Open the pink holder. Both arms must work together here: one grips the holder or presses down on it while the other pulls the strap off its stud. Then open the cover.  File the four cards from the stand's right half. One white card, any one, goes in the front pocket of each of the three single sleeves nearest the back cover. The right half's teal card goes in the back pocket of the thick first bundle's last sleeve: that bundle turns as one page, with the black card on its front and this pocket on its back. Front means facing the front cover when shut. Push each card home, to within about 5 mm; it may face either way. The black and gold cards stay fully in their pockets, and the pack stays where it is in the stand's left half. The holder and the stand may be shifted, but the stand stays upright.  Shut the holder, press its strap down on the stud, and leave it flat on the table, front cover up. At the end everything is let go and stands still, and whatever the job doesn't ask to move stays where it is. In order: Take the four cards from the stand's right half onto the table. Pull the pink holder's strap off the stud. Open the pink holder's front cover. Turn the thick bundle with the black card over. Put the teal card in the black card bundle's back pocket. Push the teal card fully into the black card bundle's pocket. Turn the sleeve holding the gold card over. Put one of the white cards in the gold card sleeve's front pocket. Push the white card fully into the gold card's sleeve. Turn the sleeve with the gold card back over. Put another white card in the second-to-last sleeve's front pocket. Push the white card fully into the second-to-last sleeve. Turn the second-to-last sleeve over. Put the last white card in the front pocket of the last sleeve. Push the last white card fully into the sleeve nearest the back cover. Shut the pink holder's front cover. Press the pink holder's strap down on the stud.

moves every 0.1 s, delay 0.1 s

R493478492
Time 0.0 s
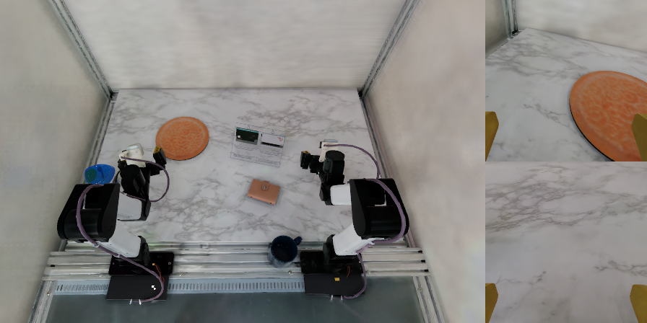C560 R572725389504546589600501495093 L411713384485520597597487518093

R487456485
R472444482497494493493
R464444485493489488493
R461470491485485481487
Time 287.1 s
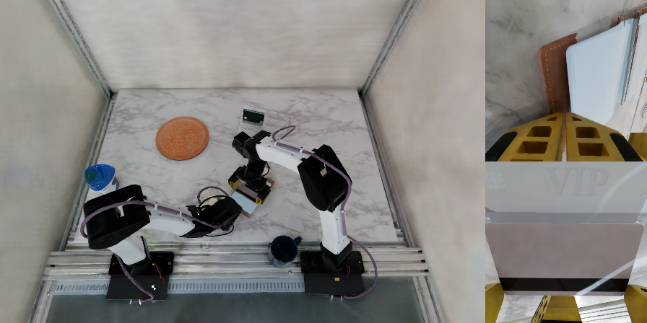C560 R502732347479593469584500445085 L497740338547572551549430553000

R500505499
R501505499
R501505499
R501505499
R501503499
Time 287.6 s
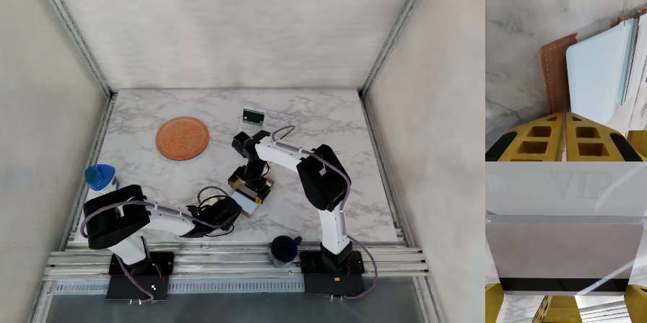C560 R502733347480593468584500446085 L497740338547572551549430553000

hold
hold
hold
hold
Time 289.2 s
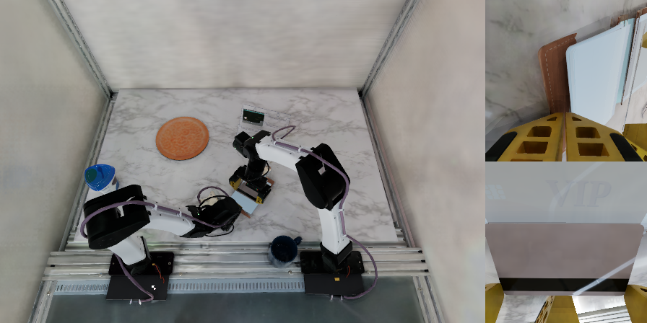C560 R503734348481593469584500446085 L497740338547572551549430553000

R504504505506500496500
R504503503504500497500
R503502501503500497500
R503502502503501497500
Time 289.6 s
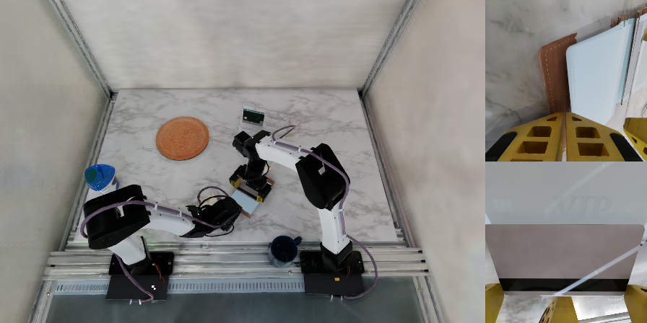C560 R504734349482594472584500446085 L497740338547572551549430553000

R503502501503500497500
R503502502503501498500
R503502502503501498500
R503502502503501498500
R503501501
R503500501
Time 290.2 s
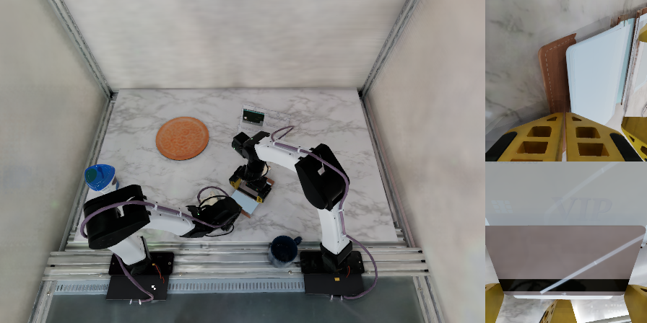C560 R504735349484595473585499447085 L497740338547572551549430553000

R502498501
R502497501
R500495499
R499494497
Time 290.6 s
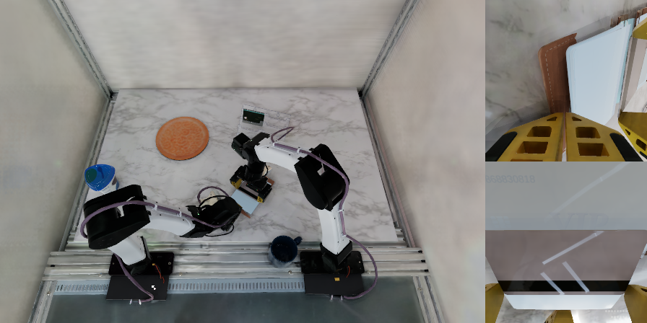C560 R505737350486596476584499446085 L497740338547572551549430553000

R499494497498500502500
R498494496498500502500
R498495496498500502500
R499496496498499502500
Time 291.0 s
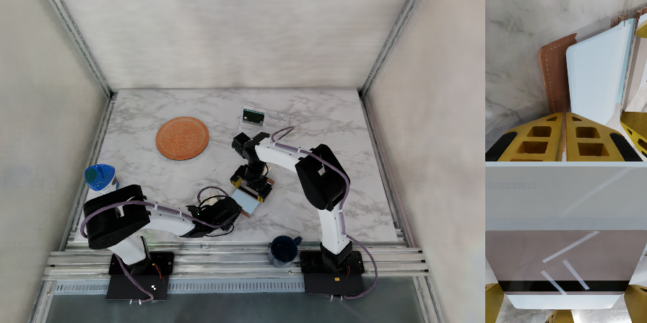C560 R505736351486596477584499445085 L497740338547572551549430553000

R499497496
R499498496
R500499496
R500499497
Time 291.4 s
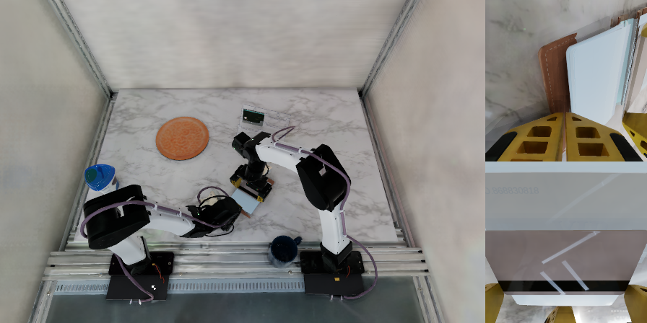C560 R504735351485596477584500445085 L497740338547572551549430553000

R500500497
hold
hold
hold
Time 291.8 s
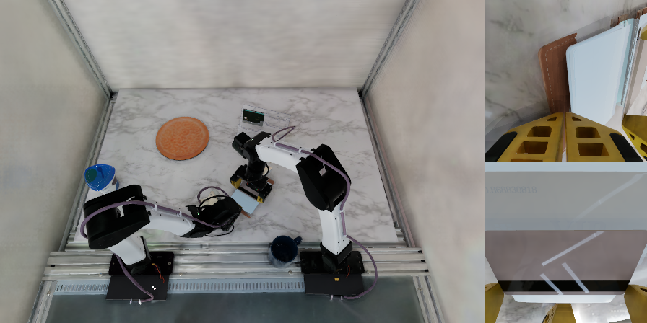C560 R504735350484596475584500445085 L497740338547572551549430553000

hold
hold
R502501502500501499500
R503502504
R504503506
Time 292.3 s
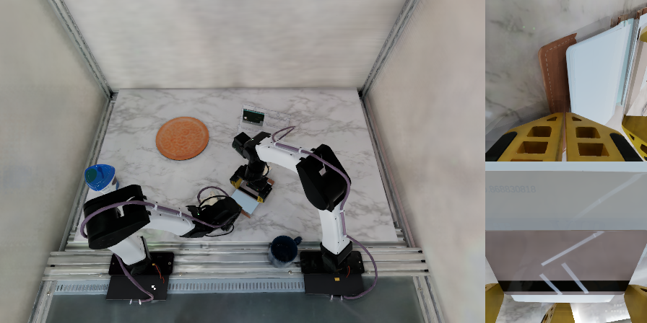C560 R505735350484596475584500446085 L497740338547572551549430553000

R505504507
R505504509
R505505509501500498500
R505506510
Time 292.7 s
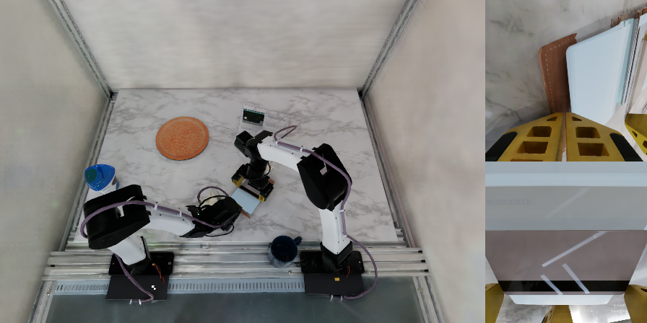C560 R506735351484595475584500445085 L497740338547572551549430553000

R506507511502500497500
R505507511501500497500
R504507510501501497500
R503507510501501497500
